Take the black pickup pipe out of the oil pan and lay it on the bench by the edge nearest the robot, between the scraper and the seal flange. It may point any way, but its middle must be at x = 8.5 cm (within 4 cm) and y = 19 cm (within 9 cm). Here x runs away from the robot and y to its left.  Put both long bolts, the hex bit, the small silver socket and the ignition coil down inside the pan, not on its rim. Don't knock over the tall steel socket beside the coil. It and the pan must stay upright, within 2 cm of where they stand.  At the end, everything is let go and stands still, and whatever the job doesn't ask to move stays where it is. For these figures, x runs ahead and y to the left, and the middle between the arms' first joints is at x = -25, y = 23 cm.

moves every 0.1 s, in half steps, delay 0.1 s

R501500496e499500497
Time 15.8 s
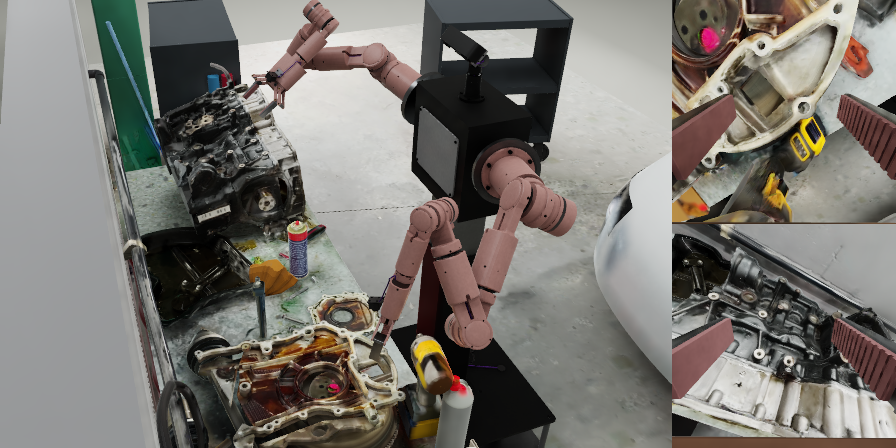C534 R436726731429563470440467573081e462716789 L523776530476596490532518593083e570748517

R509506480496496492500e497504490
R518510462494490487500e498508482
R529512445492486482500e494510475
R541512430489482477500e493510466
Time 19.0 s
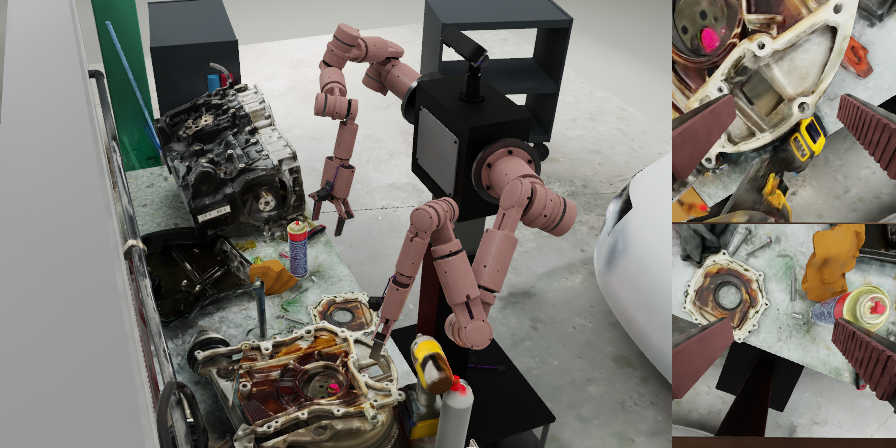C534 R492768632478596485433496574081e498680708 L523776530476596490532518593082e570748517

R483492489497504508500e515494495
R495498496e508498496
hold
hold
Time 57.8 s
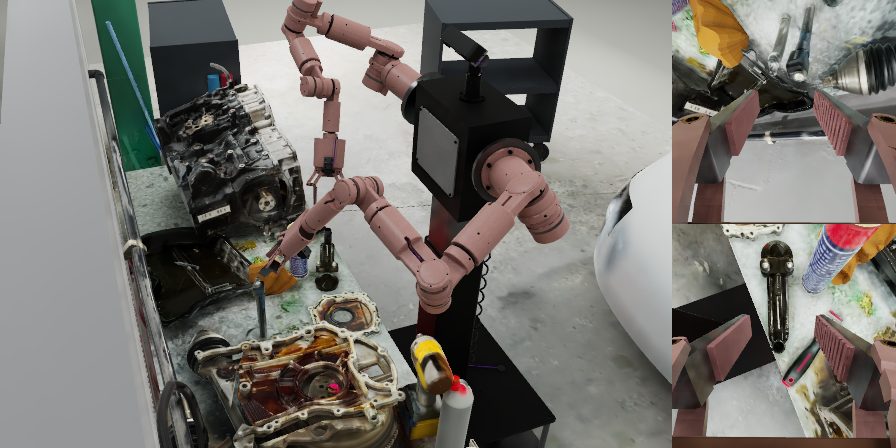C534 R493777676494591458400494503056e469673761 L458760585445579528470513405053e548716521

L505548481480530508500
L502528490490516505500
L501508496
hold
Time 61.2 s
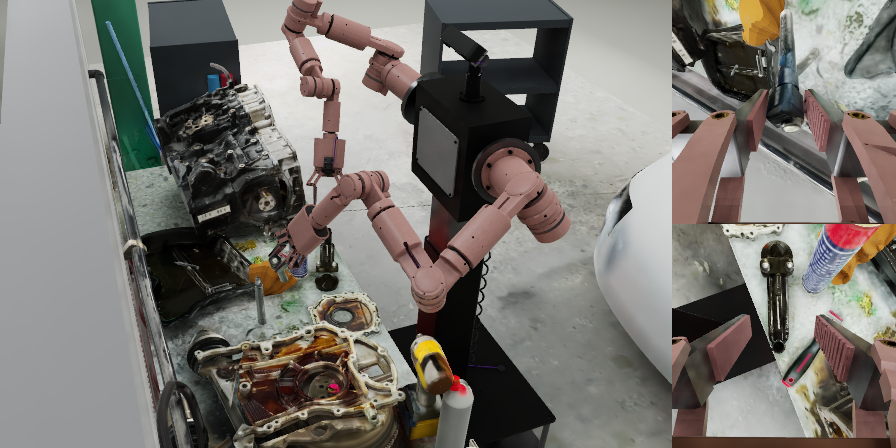C534 R493777676494591458400494503056e469673761 L463759589448581528538551423032e546723525

L476512553545432480490
L471520557545434480490
L465530560545436480490
L460536558545434482490
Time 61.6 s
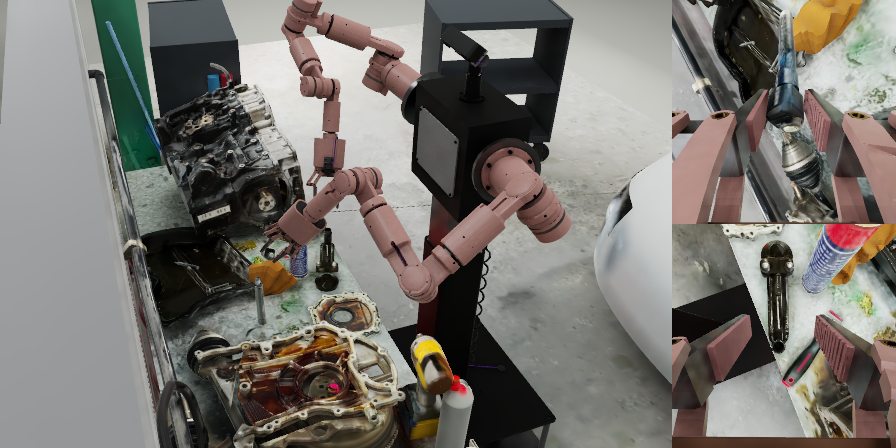C534 R493777676494591458400494503056e469673761 L457762602445579529578560482032e541732539

L456542556547434483490
L454546556549436482490
L453550553549434482490
L452552550549434482490
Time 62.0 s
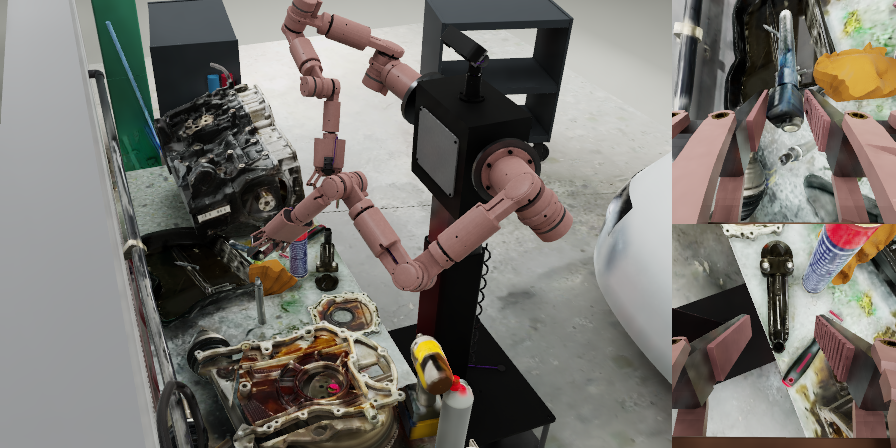C534 R493777676494591458400494503056e469673761 L447771613441576528578544544032e540741556

L450554550549438484490
L448556549550438484490
L451558548550438484490
L454562545549442484490
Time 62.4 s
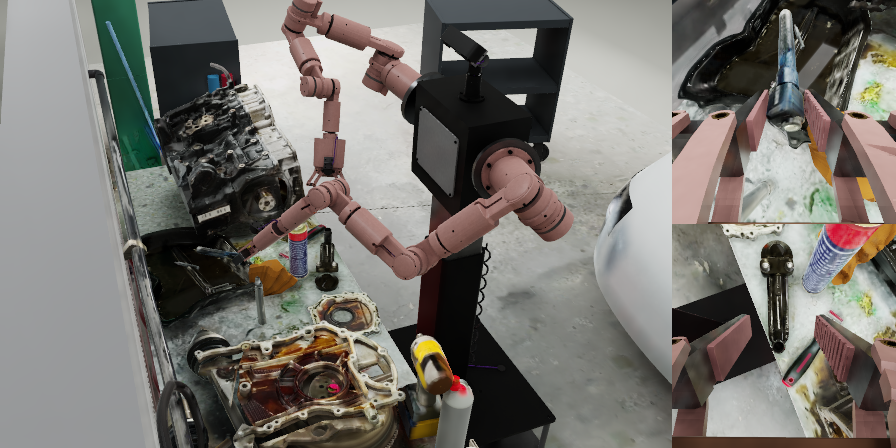C534 R493777676494591458400494503056e469673761 L435783622437573526548510587032e542746573

L465560538541452487490
L474560529533460491490
L484548520523474496490
L491544514514484497490e497496501
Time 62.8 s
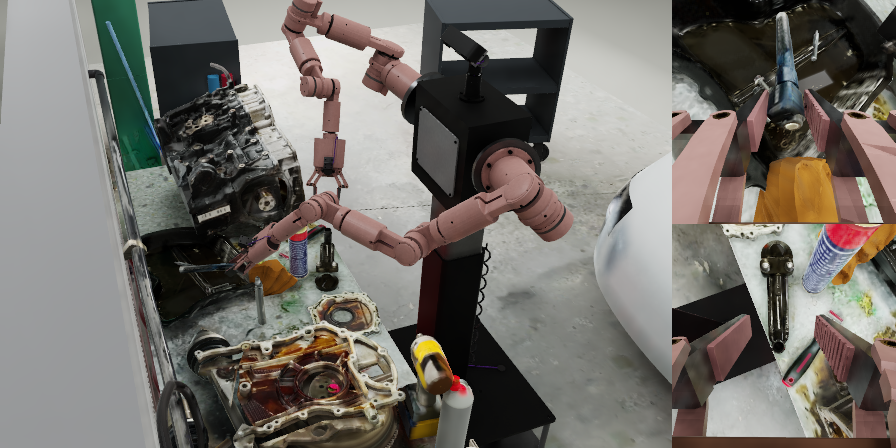C534 R493777676494591458400494503056e469673761 L428796629434571525515480597032e543746585

L495536507510490497490e495496492
L498526499
L498514499500500500514
L498504499500500500513
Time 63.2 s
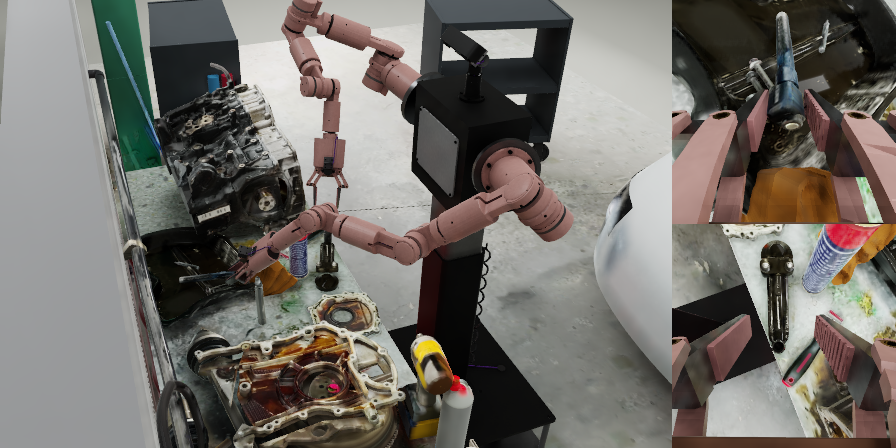C534 R493777676494591458400494503056e469673761 L427803630434571525508474596032e543746585

L499498502500500500512
hold
hold
hold
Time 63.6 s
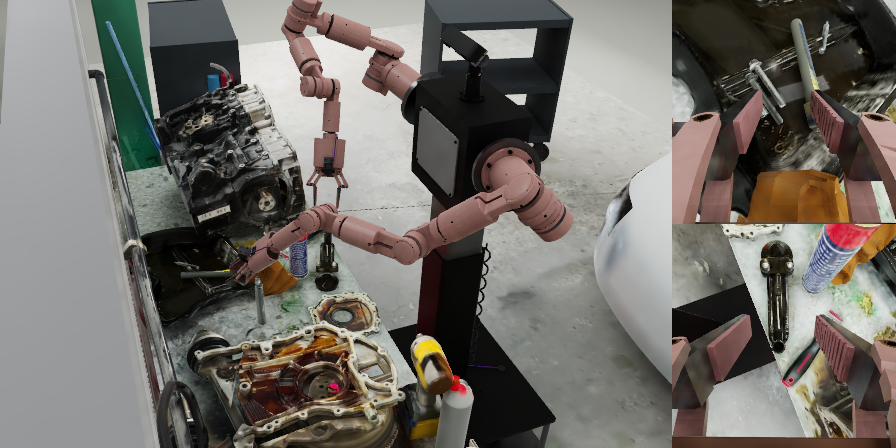C534 R493777676494591458400494503056e469673761 L427803630433570525508474596043e543745585

hold
hold
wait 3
L501478498
L501454498
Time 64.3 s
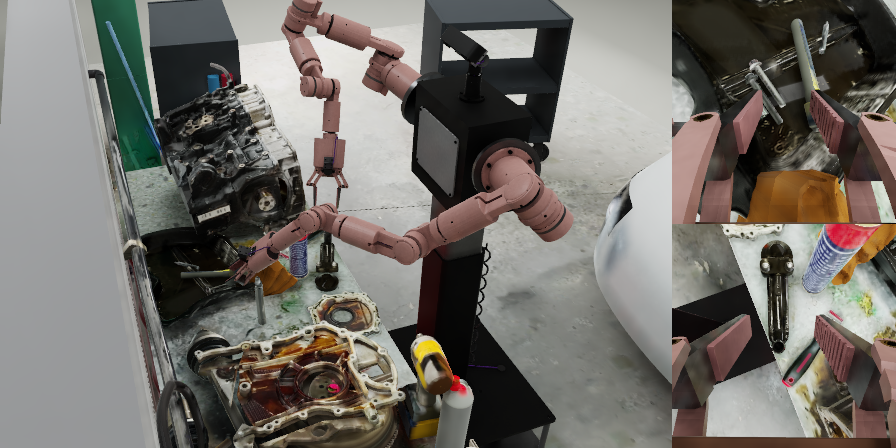C534 R493777676494591458400494503056e469673761 L427802630434570525508474596043e543745585

L507426498
L516410497
L529400491e494500470
L539396487e492498465
